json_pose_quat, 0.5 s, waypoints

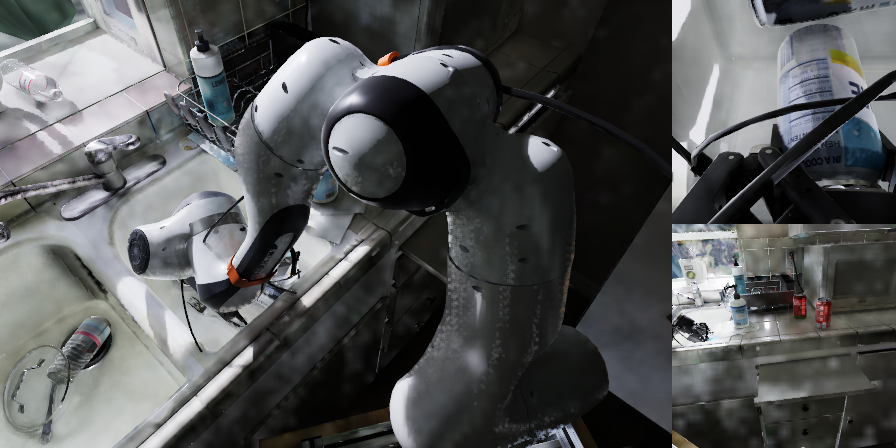R 438 220 -63, 39 -59 -71, 83 56 0, 62. Camera -131 215 709, 62 -13 -77, -22 -98 -1
{"arm": {"position": [0.438, 0.220, -0.063], "rotation": [0.337, 0.436, 0.815, -0.180], "gripper": 0.062}}

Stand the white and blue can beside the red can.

{"arm": {"position": [0.416, 0.229, -0.030], "rotation": [0.363, 0.433, 0.800, -0.201], "gripper": 0.061}}
